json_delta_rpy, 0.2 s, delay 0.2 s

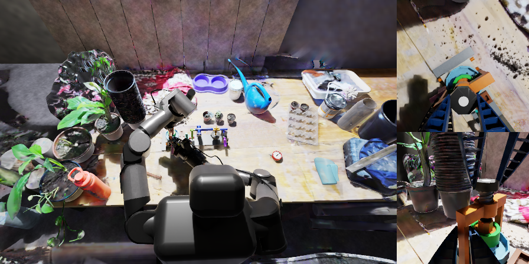R 477 156 125, 69 73 0, 73 -69 0, 14. L 524 157 187, 18 31 -93, 86 -51 -1, 32. Camera -89 27 1154, 51 -2 -86, -3 -100 1

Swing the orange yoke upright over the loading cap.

{"right": {"grip": 0.00}, "left": {"position": {"x": 0.2, "y": -0.4, "z": -2.6}, "grip": 0.00}}
